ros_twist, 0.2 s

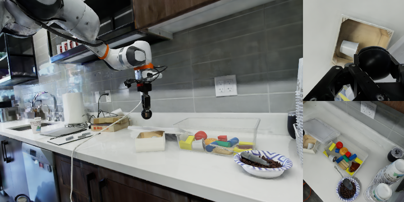R 671 25 163, -1 4 -100, 70 72 2, 49. Camera 0 -520 279, 80 60 -6, 59 -80 -10

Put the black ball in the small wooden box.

twist: {linear: {x: -0.008, y: 0.028, z: -0.001}, angular: {x: -0.02, y: 0.01, z: -0.09}}
gripper: {position: 0.010}
